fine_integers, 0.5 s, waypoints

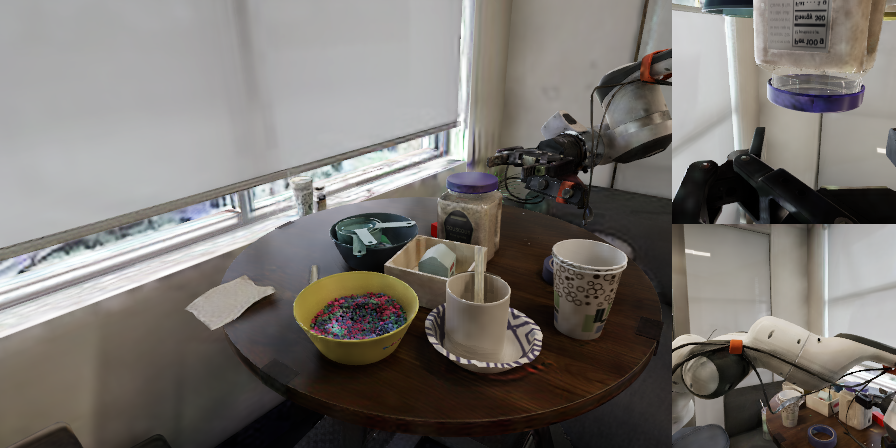R 667 -161 161, 35 94 -2, -94 35 0, 88. Camera 292 618 401, 69 -62 -38, -69 -72 -7
66726,-16137,16149,-9518,13706,9351,8787

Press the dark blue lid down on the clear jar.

66827,-16345,16056,-9626,13518,9632,8800
